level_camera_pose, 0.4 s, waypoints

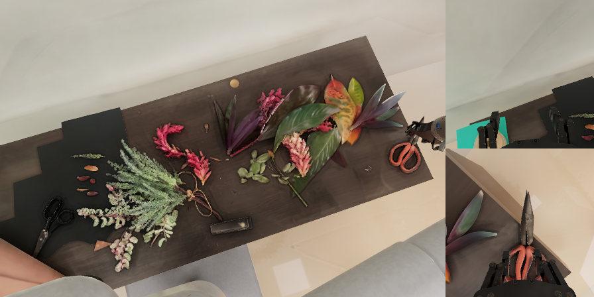R 520 963 302, 7 98 16, 90 1 -43, 34. L -560 768 210, -5 56 83, 100 3 4, 72. Camera 1018, 0 96 27, 100 0 0
R630741326507598516590501457034 L360692303495556583600503504072

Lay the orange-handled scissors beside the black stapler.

R631741326507598516590500457033
